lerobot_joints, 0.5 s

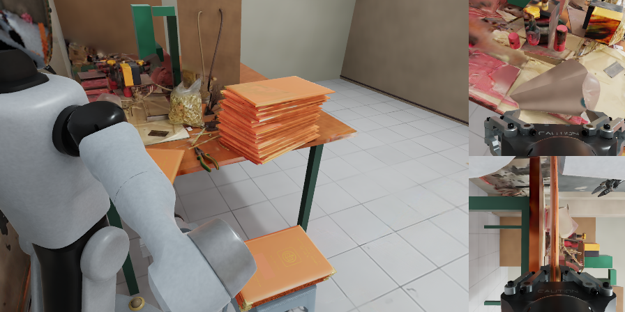R joints -136 33 38 125 -73 8 47, 208 -130 29, 66 75 2, -1 -1 100, 14. L joints 51 63 5 -102 -114 19 48, 418 435 267, 52 -25 -82, -39 -92 3, 101. Camera -380 -614 590, 80 30 -52, 36 -93 1
{"right_j1.pos": -135.9, "right_j2.pos": 32.9, "right_j3.pos": 38.0, "right_j4.pos": 124.9, "right_j5.pos": -73.4, "right_j6.pos": 8.4, "right_j7.pos": 46.6, "right_grip.pos": 14, "left_j1.pos": 50.6, "left_j2.pos": 63.4, "left_j3.pos": 4.8, "left_j4.pos": -102.4, "left_j5.pos": -113.8, "left_j6.pos": 19.2, "left_j7.pos": 48.0, "left_grip.pos": 100}

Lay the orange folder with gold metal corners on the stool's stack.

{"right_j1.pos": -136.0, "right_j2.pos": 33.0, "right_j3.pos": 38.1, "right_j4.pos": 125.3, "right_j5.pos": -73.3, "right_j6.pos": 8.5, "right_j7.pos": 47.1, "right_grip.pos": 0, "left_j1.pos": 50.6, "left_j2.pos": 63.4, "left_j3.pos": 4.8, "left_j4.pos": -102.4, "left_j5.pos": -113.8, "left_j6.pos": 19.2, "left_j7.pos": 48.0, "left_grip.pos": 100}
